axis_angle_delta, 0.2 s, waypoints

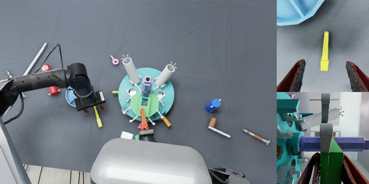R 322 20 139, 97 24 -1, 1 -1 100, 22. L 332 214 48, -27 -12 -96, 41 -91 -1, 52. Camera 159 23 1027, 26 3 -96, 10 -99 0

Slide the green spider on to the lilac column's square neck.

right position: 0.7 -0.1 -0.2; rotation: -0.96 -0.24 0.12 0.3; gripper: 0.8
left position: 0.0 0.0 0.0; gripper: 5.2
